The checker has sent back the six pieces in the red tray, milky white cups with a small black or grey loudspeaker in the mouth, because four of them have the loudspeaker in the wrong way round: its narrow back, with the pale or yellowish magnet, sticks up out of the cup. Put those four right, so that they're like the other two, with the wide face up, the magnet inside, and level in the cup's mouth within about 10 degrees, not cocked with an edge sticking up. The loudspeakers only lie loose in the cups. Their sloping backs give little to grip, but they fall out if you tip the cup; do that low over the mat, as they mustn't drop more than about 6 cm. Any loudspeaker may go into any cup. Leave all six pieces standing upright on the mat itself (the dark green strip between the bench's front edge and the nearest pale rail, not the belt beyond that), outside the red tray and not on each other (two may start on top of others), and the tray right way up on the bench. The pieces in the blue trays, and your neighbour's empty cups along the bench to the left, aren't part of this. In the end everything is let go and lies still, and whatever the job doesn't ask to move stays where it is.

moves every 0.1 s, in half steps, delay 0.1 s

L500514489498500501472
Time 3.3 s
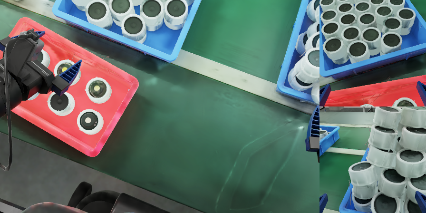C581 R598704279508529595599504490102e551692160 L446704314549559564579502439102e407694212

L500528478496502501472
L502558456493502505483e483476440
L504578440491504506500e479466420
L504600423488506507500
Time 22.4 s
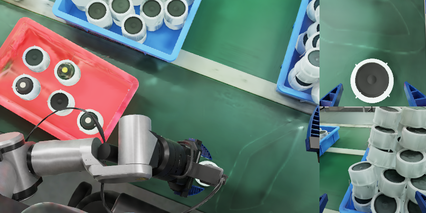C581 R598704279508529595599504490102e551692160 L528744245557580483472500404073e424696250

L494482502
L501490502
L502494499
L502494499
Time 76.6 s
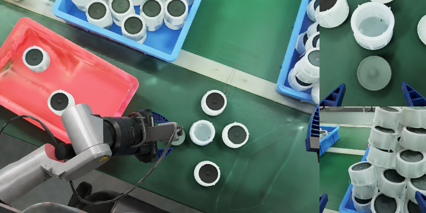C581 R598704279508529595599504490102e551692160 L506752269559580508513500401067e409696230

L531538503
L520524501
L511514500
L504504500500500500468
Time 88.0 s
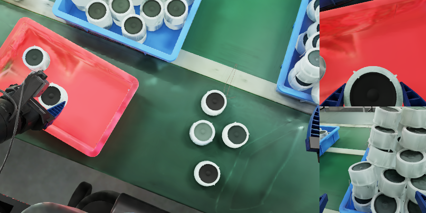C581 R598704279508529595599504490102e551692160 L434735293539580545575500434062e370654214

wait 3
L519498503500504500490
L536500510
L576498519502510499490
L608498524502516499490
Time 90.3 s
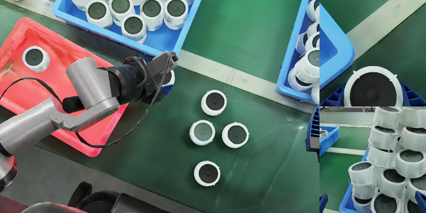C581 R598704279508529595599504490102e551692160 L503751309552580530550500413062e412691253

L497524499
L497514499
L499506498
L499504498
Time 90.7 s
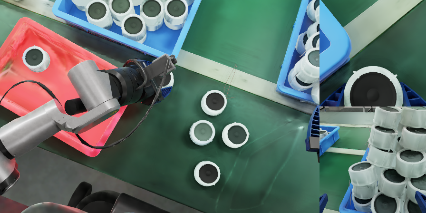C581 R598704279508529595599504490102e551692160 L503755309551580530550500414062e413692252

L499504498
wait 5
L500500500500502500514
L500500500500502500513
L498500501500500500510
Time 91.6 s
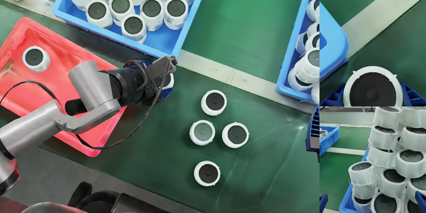C581 R598704279508529595599504490102e551692160 L503756308551580530550500413068e413692252

hold
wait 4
L497488497
L491478495
L480464493
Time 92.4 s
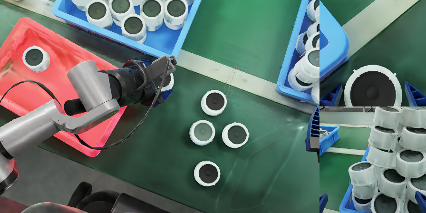C581 R598704279508529595599504490102e551692160 L502754308551580530550501413073e411691252

L470454490499498498500
L439446498500488500500
L411444503500480500500
L379456509500472500500
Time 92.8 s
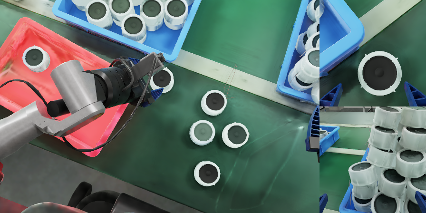C581 R598704279508529595599504490102e551692160 L494745307550580532554500416073e403689249

L361472512500466500500
L350490512501462502500e433472417
L348498512501462502500e444472412
L345502511498460501500
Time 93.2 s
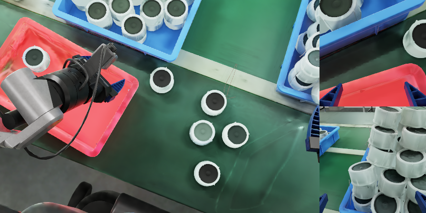C581 R598704279508529595599504490102e551692160 L466739310541580544573501431073e389682237

L345502511498462501500
L347504510498462501500
L345506511498462501500
L358512511499464503500e490480446
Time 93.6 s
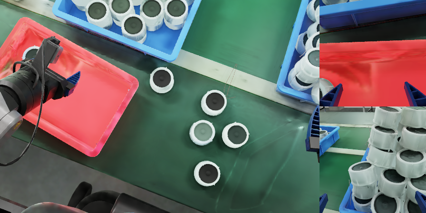C581 R598704279508529595599504490102e551692160 L436739313528580553588500453073e380675223

L373518509499468503500e500492455
L415516503500478500500
L443514503500486500500
L477508501499494498500
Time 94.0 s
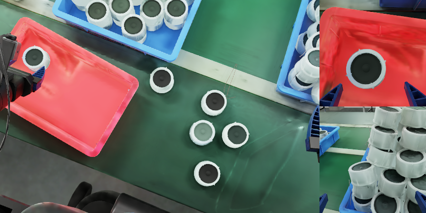C581 R598704279508529595599504490102e551692160 L415742315517580557596501470073e379673216

L490504497
hold
hold
hold
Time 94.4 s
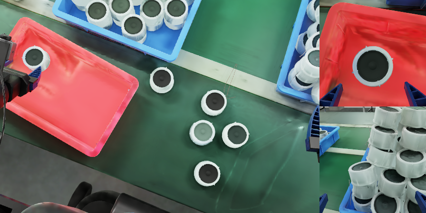C581 R598704279508529595599504490102e551692160 L413742315517580557596500472073e379673215

hold
L501512508
L505524517
L511540528
L513550538
L514548535
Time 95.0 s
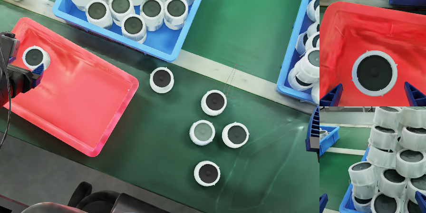C581 R598704279508529595599504490102e551692160 L414748319517580557596500472073e381676219

L512538530
L509524518
L506514510
L504506505500500500473
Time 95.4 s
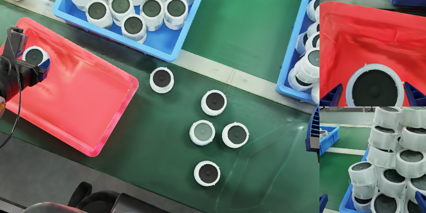C581 R598704279508529595599504490102e551692160 L415755324517580557596500472073e384680224

L503502501501500502473
L503500501501500502484
L504500500500500500485
L503500501499500498485
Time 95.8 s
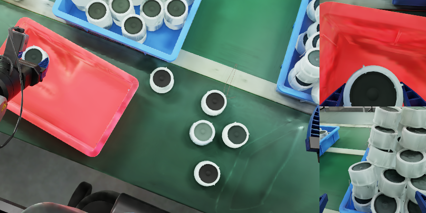C581 R598704279508529595599504490102e551692160 L415755325516580558596501472062e385680224

L503500501499500498485
hold
hold
L500490500
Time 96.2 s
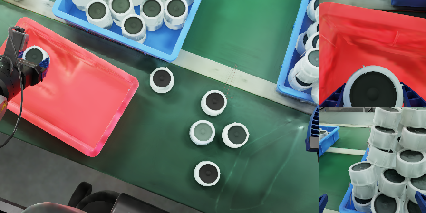C581 R598704279508529595599504490102e551692160 L416755325517580557596500473062e384680225

L500478500
L500452500
L497436499
L498426501
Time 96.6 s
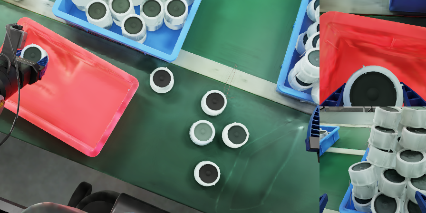C581 R598704279508529595599504490102e551692160 L416747325517580557596500472062e382677224

L498426501
L498442501
L498460501e495494498
L499484498e501502497
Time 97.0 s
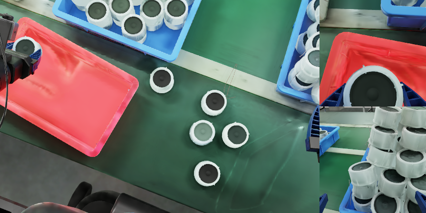C581 R598704279508529595599504490102e551692160 L416736325516580557596500472062e379674225

L502494499
hold
hold
L517498489500506500490
L532498479500512500490
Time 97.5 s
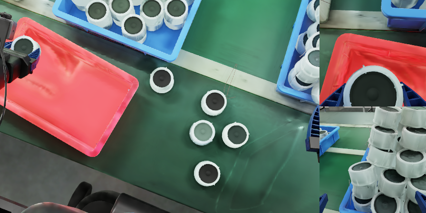C581 R598704279508529595599504490102e551692160 L416735325517580557596500472062e379674224

L567502457500524500490
L592502438500532500490
L613502426499538498490
L619502421498542501490
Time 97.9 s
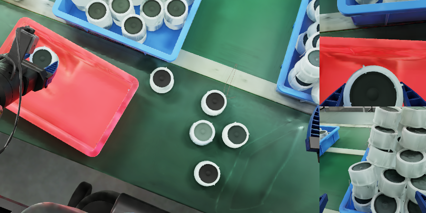C581 R598704279508529595599504490102e551692160 L431735315527580554589501455062e379674222

L622502418498544501490
L623500419500544500490e520524501
L624498421499542498490e526532507
L628498422499542498490
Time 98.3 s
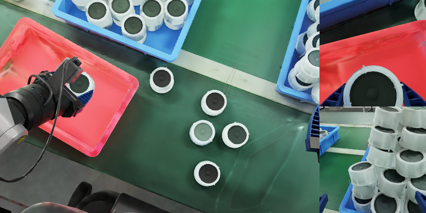C581 R598704279508529595599504490102e551692160 L455735299541581543571501430062e381676222

L626498422501544497490
L628498420501544497490
L620512423499542498490
L617524426499540498490
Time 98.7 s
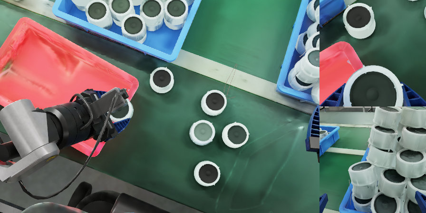C581 R598704279508529595599504490102e551692160 L483736281554580526544500410062e390685227

L590548443500530500490e556542510
L569558456500524500490e549534498
L535566475498512501490
L513566490
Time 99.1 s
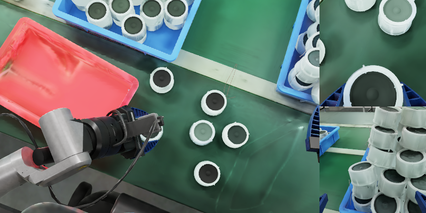C581 R598704279508529595599504490102e551692160 L496745272557580517529500404062e398691230

L501556497
L499542496
L499524496
L499514496
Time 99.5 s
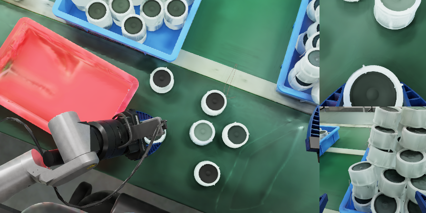C581 R598704279508529595599504490102e551692160 L497755272557580517528500404062e400692229

L499506498
hold
hold
hold
L499502498500500500514
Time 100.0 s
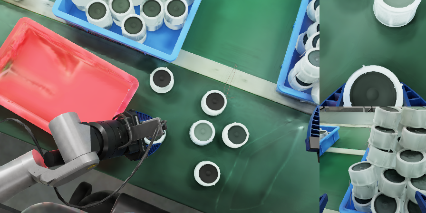C581 R598704279508529595599504490102e551692160 L497756272557580517528500404062e400692228

L499500498500500500513
L499500498500500500510
hold
hold
